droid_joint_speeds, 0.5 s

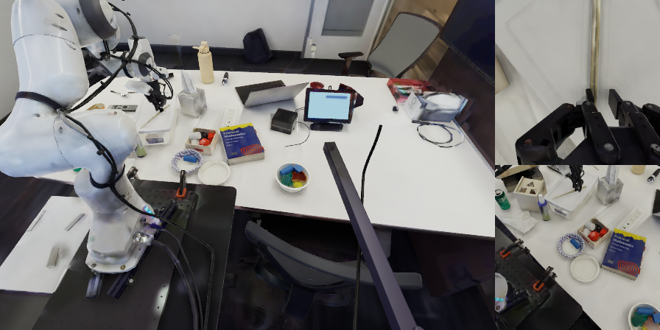R joints 23 53 -12 -90 15 140 25, 664 152 137, -3 1 -100, 38 92 0, 26. Camera -322 -387 850, 66 5 -75, 8 -100 0

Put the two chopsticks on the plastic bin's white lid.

[0.03, -0.16, -0.03, -0.08, -0.03, -0.08, 0.01, 0.30]
